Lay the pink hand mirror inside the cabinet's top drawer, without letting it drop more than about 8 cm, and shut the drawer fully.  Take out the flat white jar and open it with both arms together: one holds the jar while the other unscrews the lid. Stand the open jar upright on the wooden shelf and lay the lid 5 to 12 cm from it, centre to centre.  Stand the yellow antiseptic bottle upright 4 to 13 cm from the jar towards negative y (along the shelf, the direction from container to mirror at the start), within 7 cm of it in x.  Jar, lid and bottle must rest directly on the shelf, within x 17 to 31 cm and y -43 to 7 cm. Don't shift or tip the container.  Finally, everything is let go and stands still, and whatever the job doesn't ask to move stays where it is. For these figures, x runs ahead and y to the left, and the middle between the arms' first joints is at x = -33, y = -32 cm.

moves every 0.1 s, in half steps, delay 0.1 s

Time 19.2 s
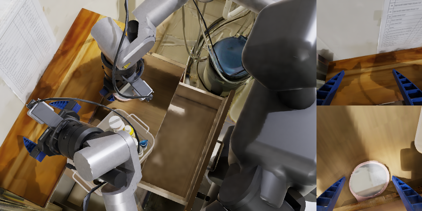C570 R474783366500600500432500427091e528691397 L424740325429557541552502586102e496734247

R500500500500500500460
R500500500500500500460
R499500498500500500460
R499500498500500500460
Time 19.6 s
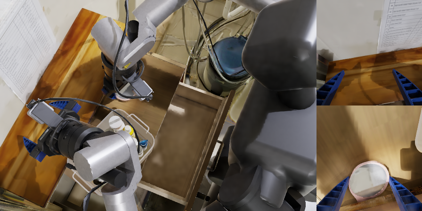C570 R474783366500600500432500427080e528691397 L424740325429557541552502586102e496734247

R509500495
R518500492500504500490
R534498489500508500490
R541498489500508500490
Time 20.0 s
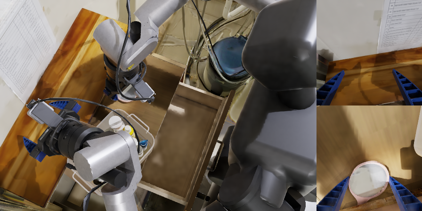C570 R476783365500600500430500429081e529690398 L424740325429557541552502586102e496734247

R544498488500510500490
R542498488500514500490
R542498488500514500490
R542500488500514500490
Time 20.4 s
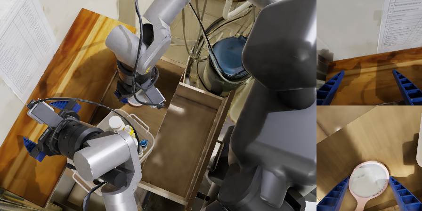C570 R484783362500600500424500435080e530687401 L424740325429557541552502586102e496734247

R525498494502508499516
R509498501502502499516
R501498502500500500514
hold
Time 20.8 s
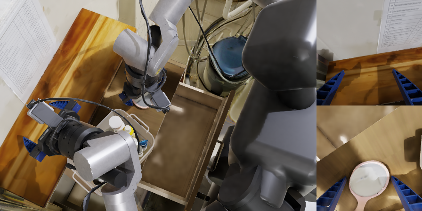C570 R489783361500600500420500440094e531685403 L424740325429557541552502586102e496734247

hold
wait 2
R499486503500502500500
R497470505497504499500
R489458523493514498460
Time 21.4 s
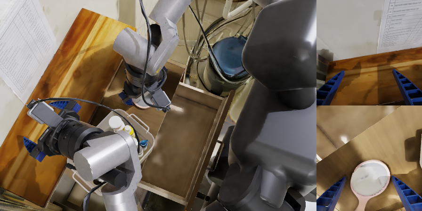C570 R489782361501600500420501440095e532684404 L424740325429557541552502586102e496734247

R482456542491522497460
R478466554490526495460
R480480549490524495478
R482488542491520497490
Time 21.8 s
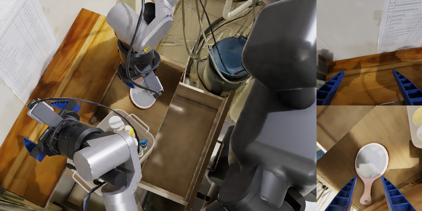C570 R487774369504600493412500452047e535682409 L424740325429557541552502586102e496734247

R490494522495510497500
R492496520495510497500
R493496517495510497500
R492494521496510499500e506492504
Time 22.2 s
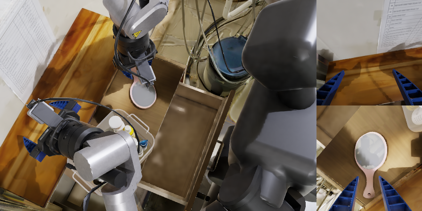C570 R484773374505599488408500460041e536683411 L424740325429557541552502586102e496734247

R495494516496508499500e504488501
R492494521499508498500
R491496518497506499500
R492496515497506499500
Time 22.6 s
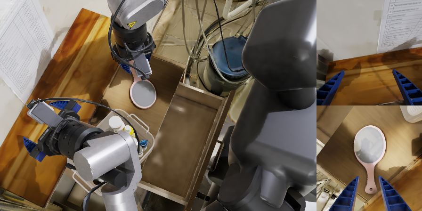C570 R484772377505599485406500465041e537682412 L424740325429557541552502586102e496734247

R496498514497506499500
R496498508
hold
hold
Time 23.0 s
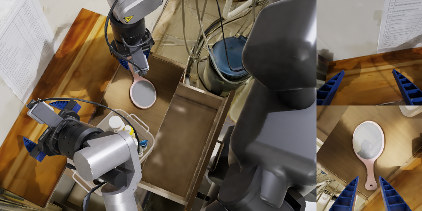C570 R482771380505599484405500468041e537683413 L424740325429557541552502586102e496734247

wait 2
R498516494499496498500
R494530489499492498500
R500546487
R501554491
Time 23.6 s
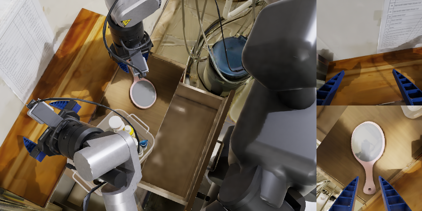C570 R482775378506598483406500465041e536685411 L424740325429557541552502586102e496734247

R507546496
R505534496
R502518499
R502508499
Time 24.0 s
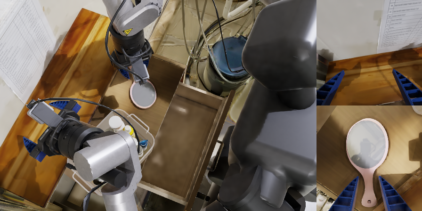C570 R482782377507598483406500465041e535689411 L424740325429557541552502586102e496734247

R501502502501500502460
R500502500501500502460
R501502502500500500472
R501502502502500499478
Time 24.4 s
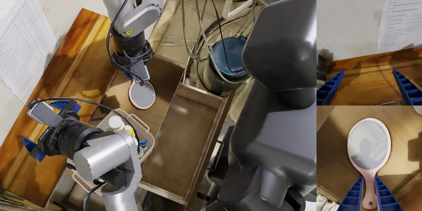C570 R482783377506598483406500465023e535689411 L424740325429557541552502586102e496734247

R501500502502500499478
R502500499500500500478
R502484499
R504466499
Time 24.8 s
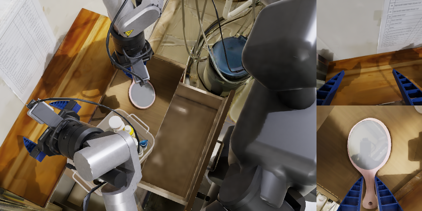C570 R482783377506598484406500465023e535689411 L424740325429557541552502586102e496734247

R504450494
R508444487
R505464490
R499484496
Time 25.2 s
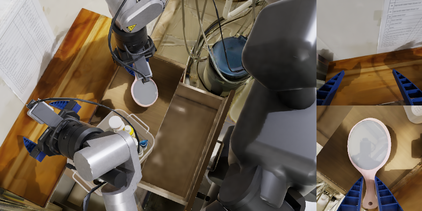C570 R484776376507598484406501465022e537684412 L424740325429557541552502586102e496734247

R499496498
R497496499
R497496499
hold
hold
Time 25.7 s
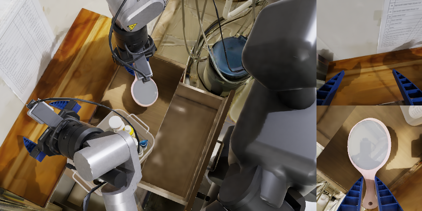C570 R484774375506598484406500465022e537683412 L424740325429557541552502586102e496734247

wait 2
R518500490500508500490
R536500480500516500490
R553502470500520500490
R560502465502526499490
R552502472501520497490
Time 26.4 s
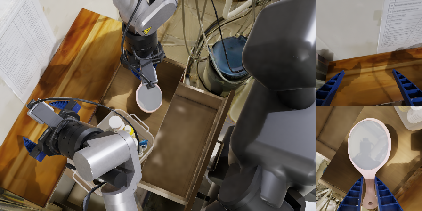C570 R491773370503598483402500479022e540679415 L424740325429557541552502586102e496734247

R552502472500518500490
R558502471500524500490
R556502471500518500490e513494513
R552502472502520499490e510500511
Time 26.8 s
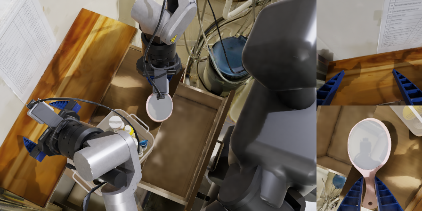C570 R501773365501598482400500495022e543675417 L424740325429557541552502586102e496734247

R562502463499524498490
R553502468499518498490
R551500471500518500490
R559502468500526500490
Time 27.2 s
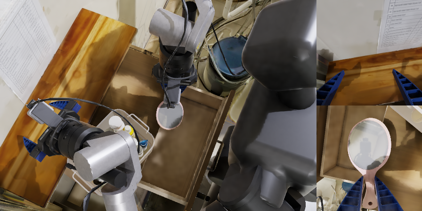C570 R512773358498598483401500513022e545674418 L424740325429557541552502586102e496734247

R554502472500518500490e500502500
R550514473500518500490e491514497
R555524463499522498490
R554524465499516498490
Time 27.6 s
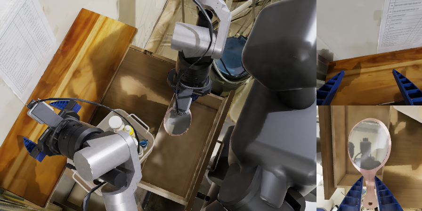C570 R522775352494598483405499531022e544673417 L424740325429557541552502586102e496734247

R530544482499506498490
R513566489e472558492
R510576492501502497490e471576495
R510576491
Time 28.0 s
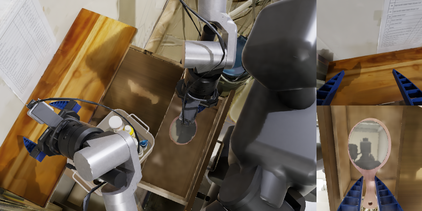C570 R526784348492598484407499536022e539680414 L424740325429557541552502586102e496734247

R508578491
R506578494
R507576496e496584499
R508572498e504586505
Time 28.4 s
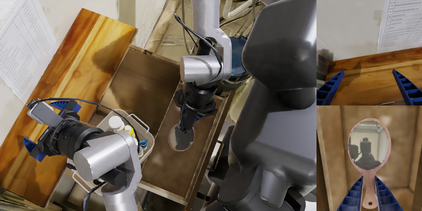C570 R525799347492598484407498536022e535692412 L424740325429557541552502586102e496734247

R510562492
R506538494
R506532498
R503532497e512548504
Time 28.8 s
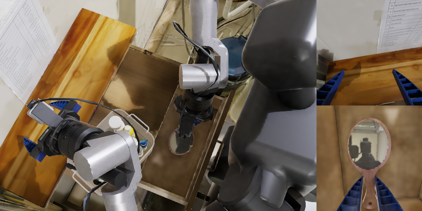C570 R526809346493598484407499537022e536704412 L424740325429557541552502586102e496734247

R508532498e515552506
R506526494
R503520495
R503518497
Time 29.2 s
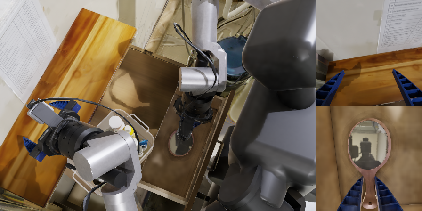C570 R526814346493598484407500537022e537711413 L424740325429557541552502586102e496734247

R506518498e511530503
R506518498e514532504
R504518494
R503512497
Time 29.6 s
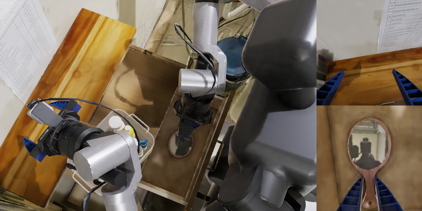C570 R526817346493598484407500537022e539715413 L424740325429557541552502586102e496734247

R503504497499500498514
R504502499499500498514
R501502497500500500512
hold
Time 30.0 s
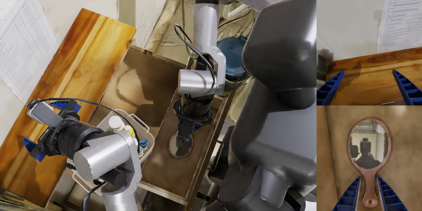C570 R526818346494598484407500537034e539716413 L424740325429557541552502586102e496734247

hold
hold
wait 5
R503480503498498501500 L505502496498500494460
R504460505 L510504492494498489460
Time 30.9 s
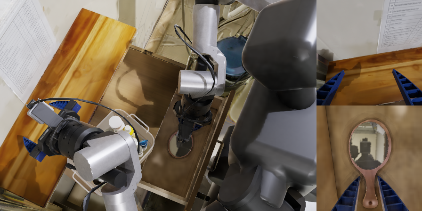C570 R526818345494598484407500537035e539716412 L424740325429557541552502586102e496734247

R501438508492494502464 L513502489493496485468e479454488
R502428508487492504464 L516502491492498484487e478442484
R501438508489494504478e529468543 L511502488490498489495
R507438508483490506500e547470554 L515502489491498486500
